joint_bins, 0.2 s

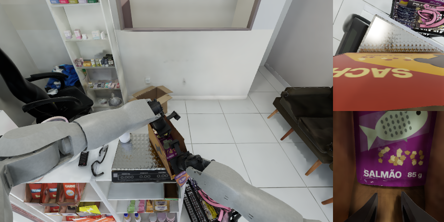R joints -27 -28 57 92 -56 -43 -26, 593 20 128, 56 33 -76, 51 -86 1, 29. L joints 71 29 -94 -66 46 50 33, 713 70 184, 13 -25 -96, -87 -49 1, 32. Torso joints -36. Base. Camera 156 60 852, 74 0 -67, 1 -100 0

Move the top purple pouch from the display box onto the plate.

126 127 133 128 122 131 125 86 125 129 129 122 130 132 123 93 128 128 128 128
